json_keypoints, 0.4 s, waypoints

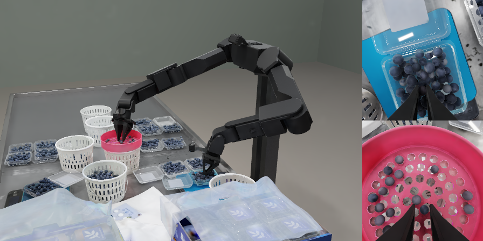R 670 -10 145, 30 45 -84, 81 -58 -2, 21. L 385 322 84, 29 -12 -95, -39 -92 0, 11. Camera 997 1681 858, -33 -88 -34, -94 35 0
{"right": {"points": [634.6, -63.9, 246.5, 653.8, 1.9, 145.9, 687.0, -21.8, 145.0]}, "left": {"points": [350.2, 336.6, 198.3, 378.5, 307.7, 84.2, 390.6, 336.4, 84.2]}}

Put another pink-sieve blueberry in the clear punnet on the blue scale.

{"right": {"points": [636.5, -61.8, 247.5, 654.7, 2.1, 145.4, 689.0, -22.4, 144.9]}, "left": {"points": [350.5, 336.2, 197.2, 376.3, 302.2, 83.2, 393.0, 340.6, 83.2]}}
